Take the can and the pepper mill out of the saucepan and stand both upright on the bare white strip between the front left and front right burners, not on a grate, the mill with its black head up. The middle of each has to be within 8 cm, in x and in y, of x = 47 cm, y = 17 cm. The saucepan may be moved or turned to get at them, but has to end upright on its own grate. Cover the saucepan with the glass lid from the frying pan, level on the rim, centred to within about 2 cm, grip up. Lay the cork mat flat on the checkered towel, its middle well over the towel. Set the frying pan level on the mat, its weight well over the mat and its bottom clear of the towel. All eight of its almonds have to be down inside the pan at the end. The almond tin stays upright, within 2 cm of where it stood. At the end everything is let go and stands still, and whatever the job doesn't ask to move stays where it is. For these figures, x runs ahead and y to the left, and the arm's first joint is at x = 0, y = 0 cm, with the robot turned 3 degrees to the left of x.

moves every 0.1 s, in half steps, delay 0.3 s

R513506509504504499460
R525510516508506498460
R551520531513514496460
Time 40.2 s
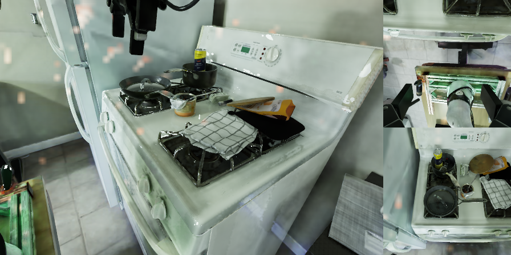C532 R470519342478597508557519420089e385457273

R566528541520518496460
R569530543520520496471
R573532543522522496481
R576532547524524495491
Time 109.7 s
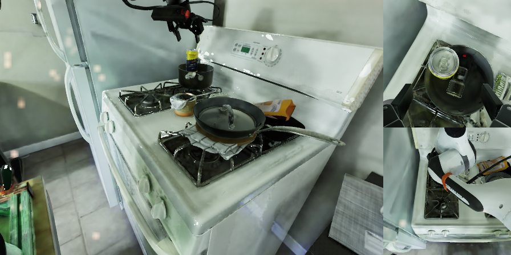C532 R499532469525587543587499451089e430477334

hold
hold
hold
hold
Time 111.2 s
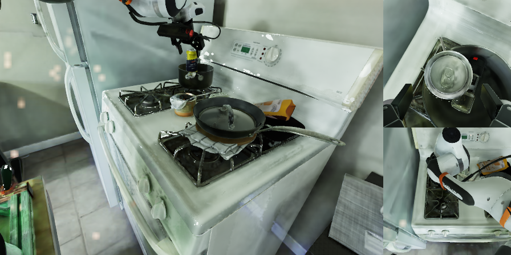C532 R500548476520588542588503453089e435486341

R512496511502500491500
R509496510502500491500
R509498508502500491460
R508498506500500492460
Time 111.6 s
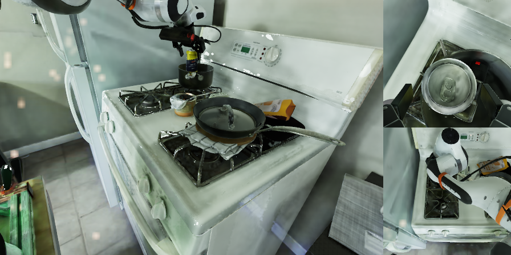C532 R502550478520588543588503453089e436489343

R506500507500502494460
R506500505501502496460
R503500503501502498460
R502500501502502499460
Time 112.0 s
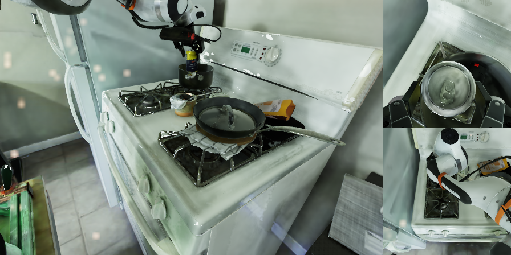C532 R502550478521588543588502453075e436490343

R502500501502502499460
R502500499500502500460
hold
hold
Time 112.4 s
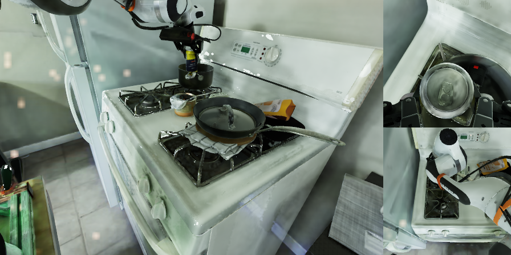C532 R502550479523587544588500453057e435490344

hold
hold
R499482498
R499464498
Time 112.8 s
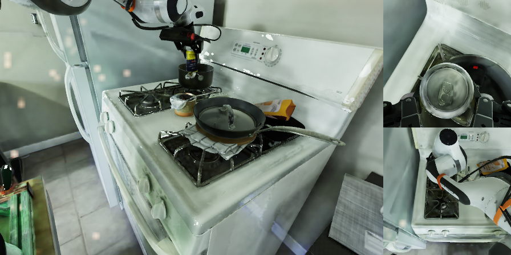C532 R503550479523587544588500453057e435490344

R499432498
R499402498
R500376492
R499362484
R500374479
R499388473
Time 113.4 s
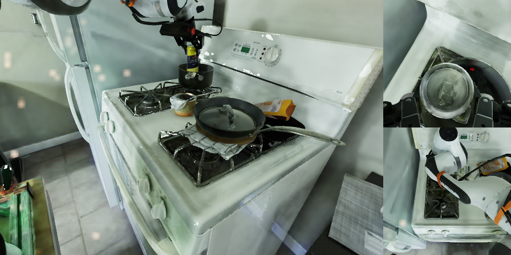C532 R504543479524587544588500452057e435490344

R494422479
R489452484499494502490
R486472489499494502490
R485482490499494504490
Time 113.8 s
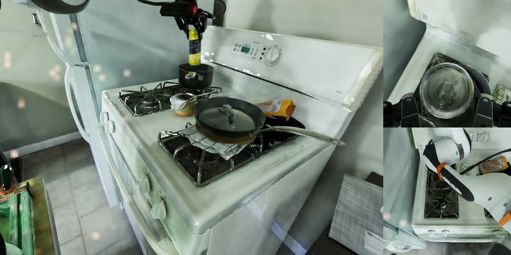C532 R506528478526586543587499450057e435490344

R485482490499494504490
R485482490499494504490
R486482489499494502490
R489482491
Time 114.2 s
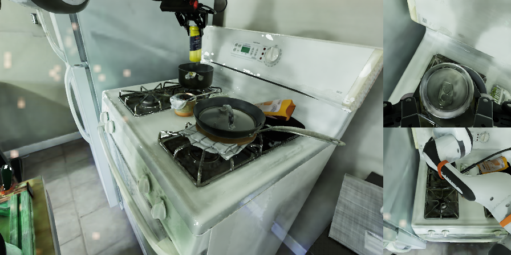C532 R506525477526586544587499450057e435489344

R493488492
R496496495
R499504496
R501508498
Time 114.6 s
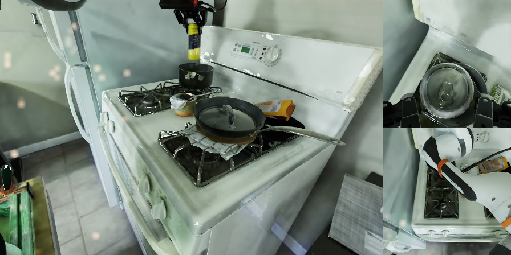C532 R504523477524587544588500452057e434489343

R501508498
R500504500
hold
hold
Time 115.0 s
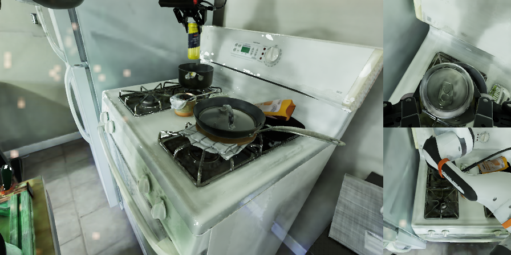C532 R504522476524587544588500453057e434488343

hold
hold
hold
hold
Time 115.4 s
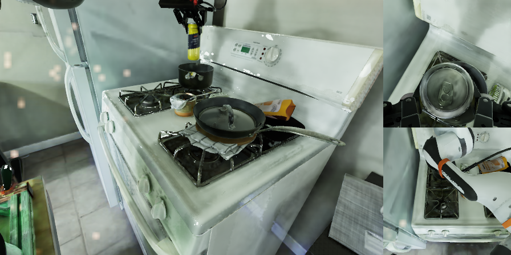C532 R504523476523587543588500453057e434488343

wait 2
R498490486
R496480472500502500490
R486460437500506500490
R477440407498508501490
R470444390499508502490
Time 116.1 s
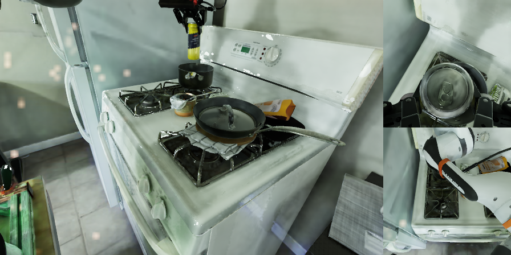C532 R504522476523587544588500453057e434486342

R465454381499510502490
R465470381499510502490
R472488410499508502490
R472498412499508502490
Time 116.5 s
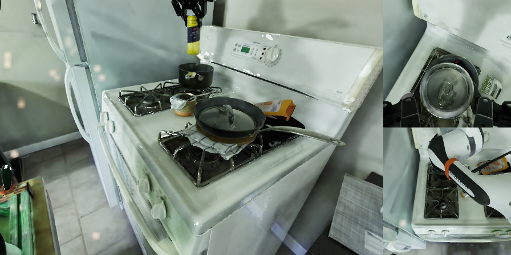C532 R503515466525586544587500451057e431477333

R474502412501508502490
R475502405501508502490
R481498420502508499490
R480494416502508499490
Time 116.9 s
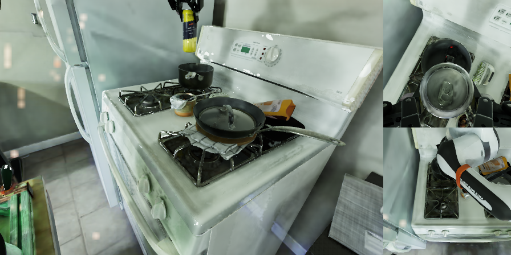C532 R499511452525587542586500449057e424466321

R479492412502506499490
R478492404502508501490
R485490421504506499490
R486488417504506499490
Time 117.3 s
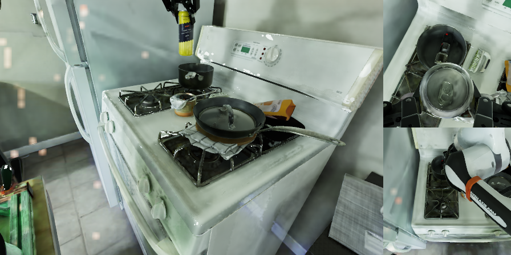C532 R495512441526587541584500446057e417460312

R486488415
R484486409504504499490
R489484426
R486482423503504497490
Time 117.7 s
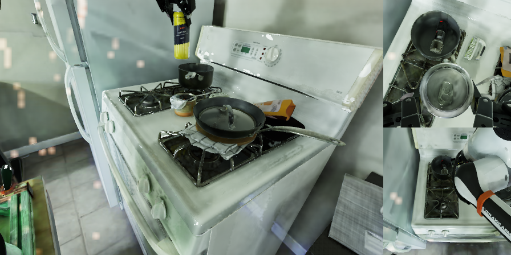C532 R492513428527588540583500444057e409457302

R485482421504504499490
R483482413504506499490
R491480432506504498490
R491492432505504496490
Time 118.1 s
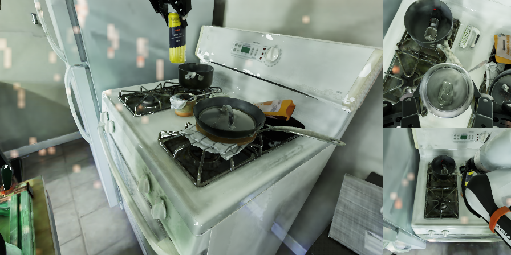C532 R490514417528588539582500442057e403455295

R489504432506504498490
R490512438504504499490
R493530448506504498490
R497544461505504496490
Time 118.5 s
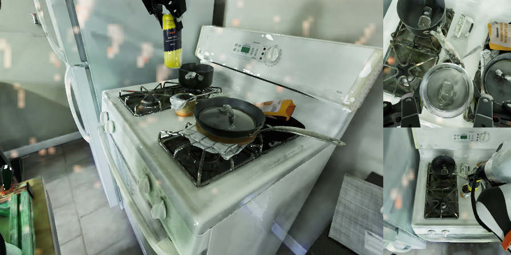C532 R487515404529588538580500440057e395455285

R499556469505506496490
R506564477506506498490
R512566484506506498490
R516566491506506498490
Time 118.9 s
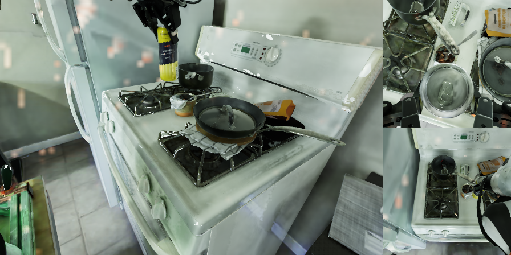C532 R484524395530588537578500438057e390455280

R516540499506504498490
R528538509506504498490
R541542519506504498490
R550550523504504499490
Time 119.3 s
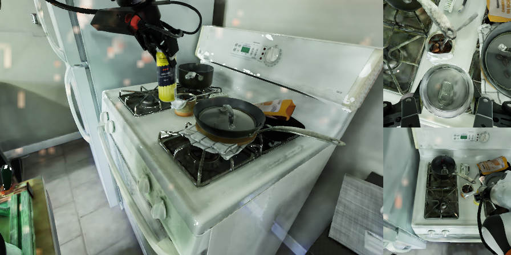C532 R484538390531588536577499436057e389455279

R547536526
R548534528
R544526531
R544522531
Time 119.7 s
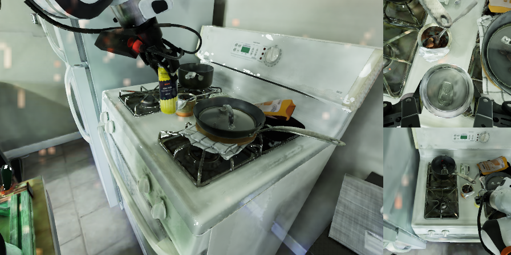C532 R485548388532588536576499435057e391455282

R542520530
R537508529
R533504528
R531500527
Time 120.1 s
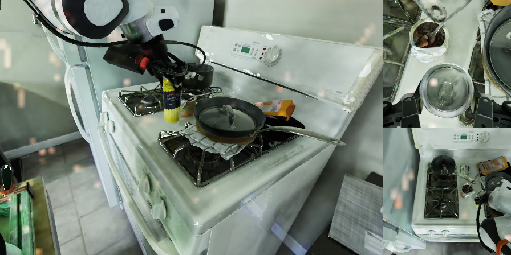C532 R488555388532588536575500434057e396454286

R528500525
R528500523
R528500523
R528498525
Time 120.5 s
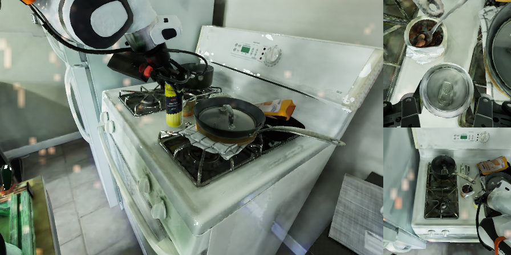C532 R489559389532588536575500434057e398454288

R526498524
R526498524
R523498522
R523498522
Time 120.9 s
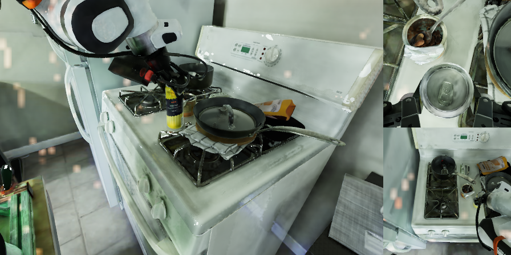C532 R489561389532587537575500434057e399454289

R523498522
R523498522
R523498522
R523498521
R520498519
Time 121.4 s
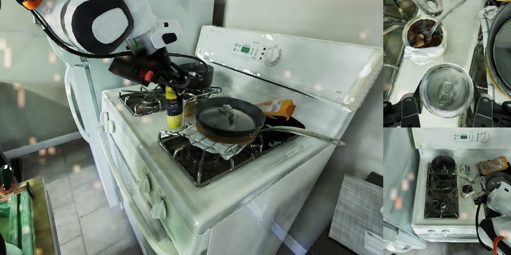C532 R490561389532587537575500434057e400454290

R515498515
R507498508
hold
R493498498
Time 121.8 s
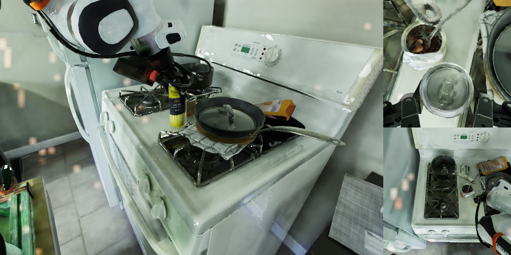C532 R492560391533587537575500434057e401455291

R493498496
R493498496
R493498496
R493498496
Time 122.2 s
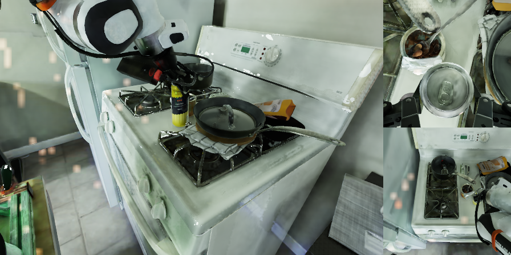C532 R494560392533587537576500434057e403455292

R493498496
R493498496
R493498496
R493498496
R494498495
R496498495
R498498494
R499498496
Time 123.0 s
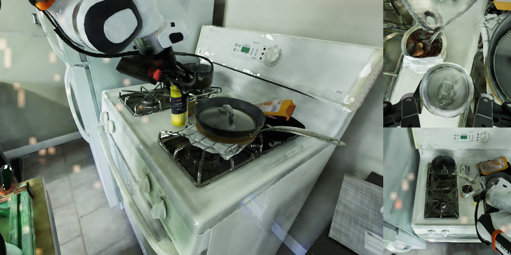C532 R493560392532587537576500435057e403455292

hold
hold
hold
hold
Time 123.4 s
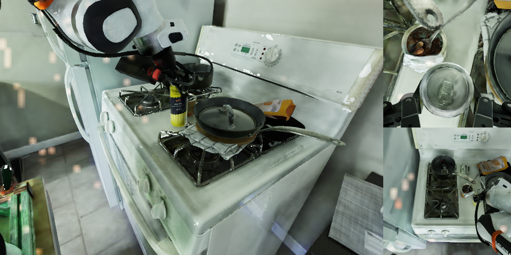C532 R492560392532587537576500435057e402455292

hold
hold
R502498501502502499528
R502498501502502499528
R502498501502502499528
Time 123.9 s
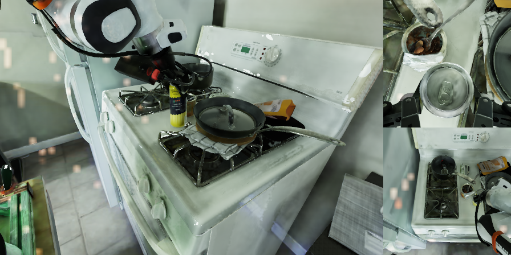C532 R492560392532587537576500435057e402455292

R502500501502500499519
R502506501500500500509
R502508499
R500508500
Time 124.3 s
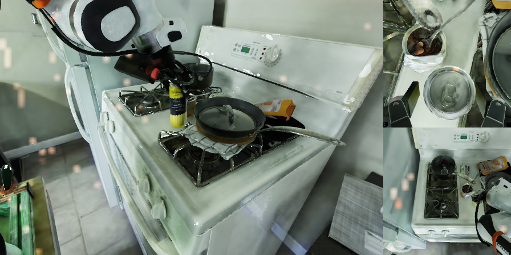C532 R492559392533587537575500434080e402455291

R501508502
R502506501
R503504503
R503504503
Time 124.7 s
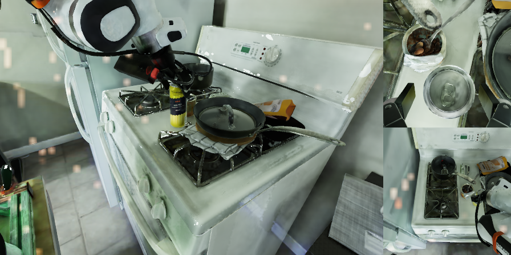C532 R492559391533587537575500434085e402455291

R503504503
R500492500
R497478497
R491448490
R485420484
R485400492
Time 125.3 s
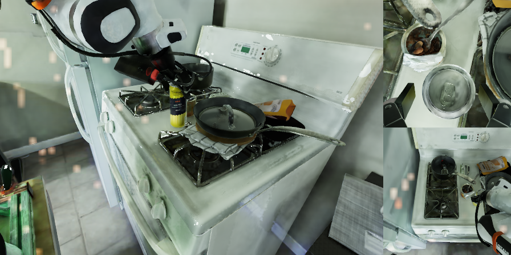C532 R492560391533587537575500434085e401455291

R486388502
R498404530497502503472
R510426555495504506472
R518448570493504506476
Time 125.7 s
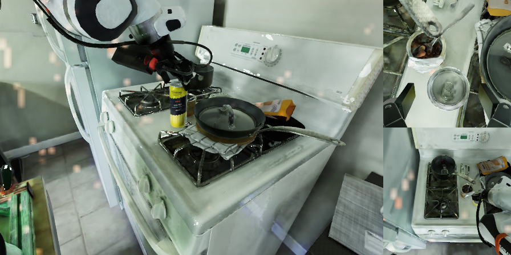C532 R492552391534586538575500434085e398454288

R532470580491504505486
R543486590491504505500
R549494596491504505500
R541500576491504505500
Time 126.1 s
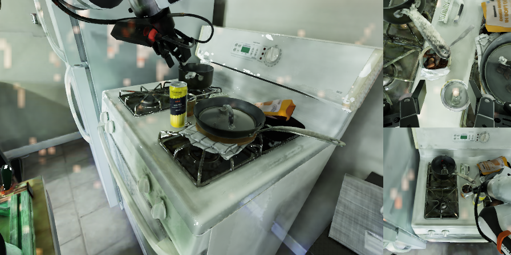C532 R493540398533586538574501433058e397454288

R541500578491504505500
R540498580491504505500
R543496590491506505500
R536496575493504504500
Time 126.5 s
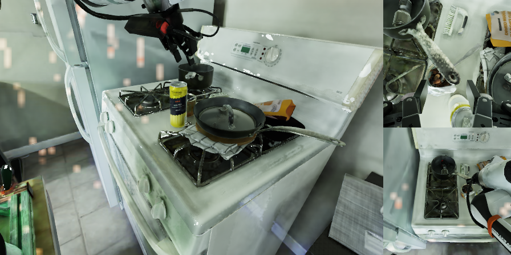C532 R498539409533587536574500432056e405455297

R537498579493504504500
R540500582492504502500
R540500588490506503500
R533500578492504502500
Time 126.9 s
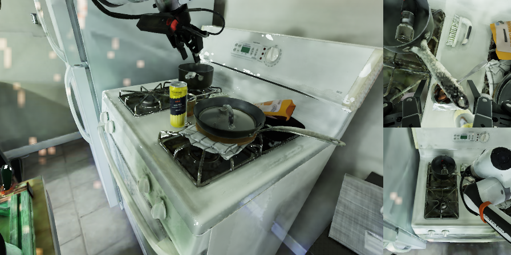C532 R502539420532588534572500431056e414458305

R529506573493504504500
R528510561492504502500
R526512553492504502500
R522510548494504502500
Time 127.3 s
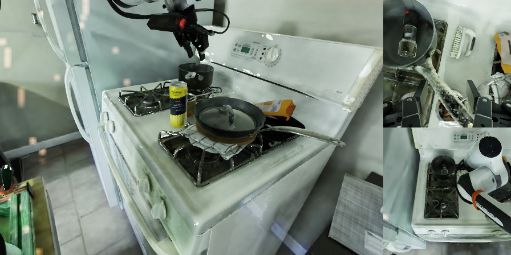C532 R507539430532589532571499430056e421462312

R518508541494502502500
R513504532494502500500
R511506522494502500500
R507508517494502500500
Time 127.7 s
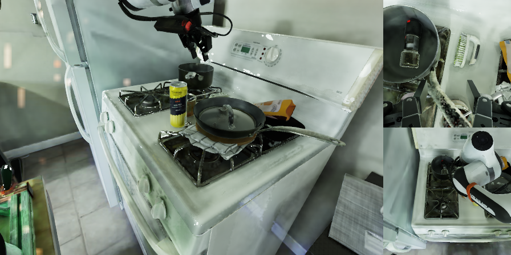C532 R511542437532590531571499429056e426466318

R506510515494502500500
R506512513494502500500
R506512513494502500500
R503508510494502500500
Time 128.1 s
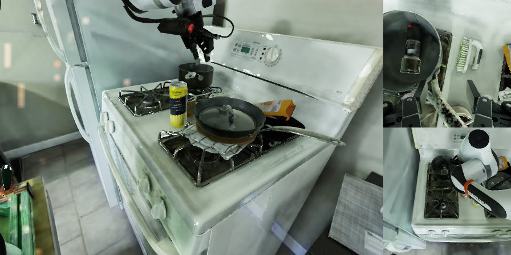C532 R513543440532590531571499429056e429468321

R502502506494502500500
R501498504494502500500
R501496502494502500500
R498496501494502500500
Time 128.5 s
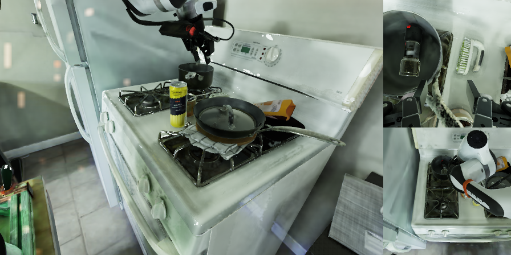C532 R513545442531590531571499429056e430469322

R498498501494502500500
hold
hold
hold
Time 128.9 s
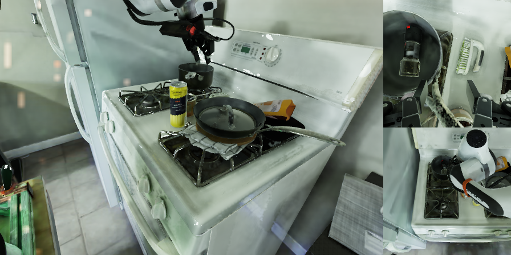C532 R513545442531590530571499429056e430470323

hold
hold
hold
hold
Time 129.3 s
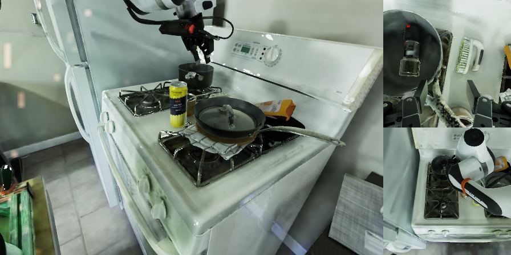C532 R513545442532591528570497429056e430470324

hold
R494496516
R489494532498502501500
R482494559496502501500
R478496581495504504500
R480500589495504504500
R484516596495504504500
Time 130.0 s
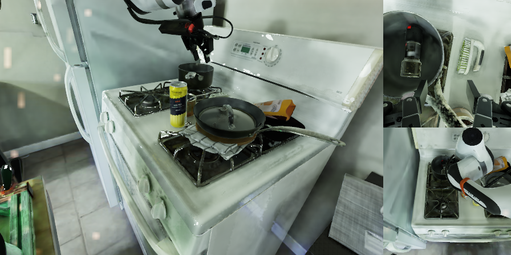C532 R513544443532591527570497429056e431471324

R489530597
R495534585
R500540571498502501500
R504540555
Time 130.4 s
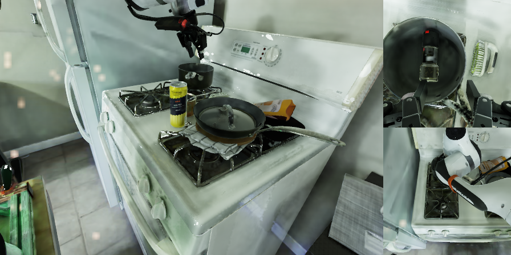C532 R507544455531592523569495427056e432478333

R507526538
R507514523
R518530518
R526552517
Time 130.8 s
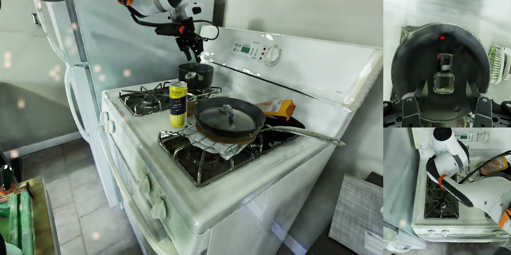C532 R505550464530593522568495427056e434486341

R526558517
R528570523
R529574529
R530570531
